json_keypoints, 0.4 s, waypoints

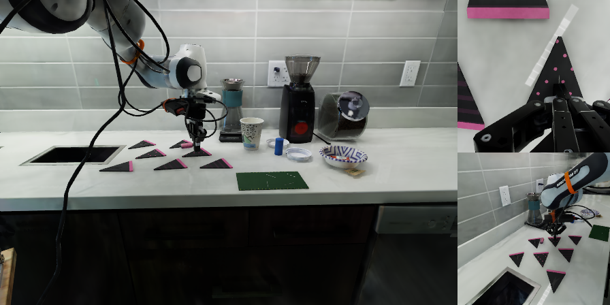R 652 333 25, -1 0 -100, 7 100 0, 1. Camera 261 -426 351, 53 76 -38, 82 -58 0
{"arm": {"points": [653.6, 333.0, 144.6, 651.8, 322.3, 24.7, 653.2, 343.0, 24.6]}}

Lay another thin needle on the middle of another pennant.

{"arm": {"points": [652.9, 332.4, 139.3, 650.4, 311.3, 19.3, 653.2, 353.0, 19.2]}}
